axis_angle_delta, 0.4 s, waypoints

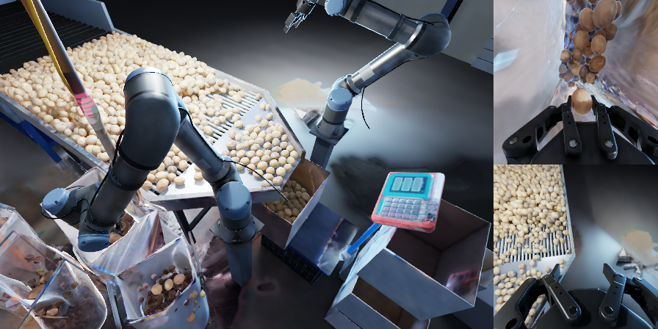R 376 -447 638, 50 1 -87, 1 -100 -1, 87. L 330 737 199, -13 -12 -98, 20 -98 9, 41. Camera -318 678 1110, 43 -48 -76, -75 -66 -1

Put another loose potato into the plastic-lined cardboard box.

right gripper: 8.7
left position: -0.8 -1.5 -13.2; rotation: -0.37 0.04 -0.93 15.7; gripper: 0.0
